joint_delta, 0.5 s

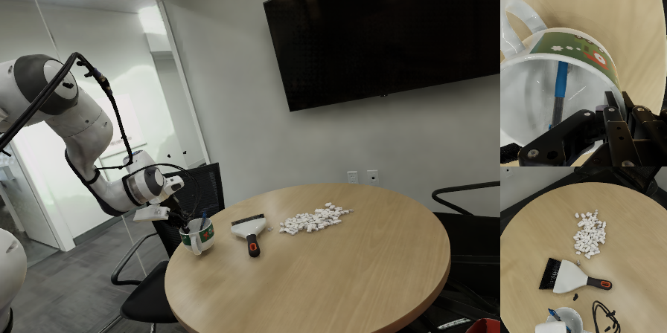R joints 31 37 -6 -112 -15 163 30, 613 289 84, 28 1 -96, -15 99 -4, 9. Camera -2 -503 514, 79 56 -26, 51 -83 -24

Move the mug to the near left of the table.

R554394452338454556550491
